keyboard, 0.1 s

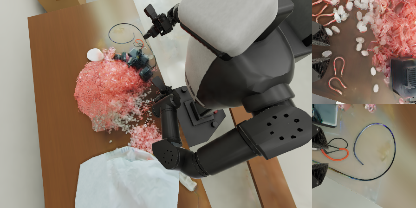R -74 830 751, -51 77 39, 61 0 79, 25. L 12 928 326, -29 91 31, 74 0 68, 20. Camera 943, 0 96 28, 100 0 0

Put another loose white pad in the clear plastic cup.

L> d1 x20
